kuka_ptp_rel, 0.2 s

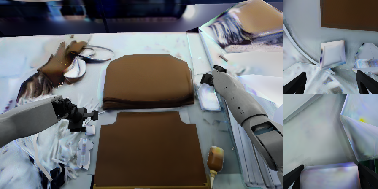R joints -33 -25 27 49 -65 -43 -32, 747 -395 19, 41 -16 -90, -37 -93 -1, 77. L joints 48 76 -85 -107 8 32 47, 411 370 103, 2 -10 -99, -99 -11 -1, 70. Torso joints -205. Base. Head 0 58. Camera 154 61 812, 53 1 -85, 1 -100 -1

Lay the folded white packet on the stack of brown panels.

R: PTP_REL {A1 -0.27, A2 -0.64, A3 1.55, A4 0.21, A5 -1.92, A6 0.60, A7 -0.77}
R: GRIP(70.3)
L: GRIP(71.6)
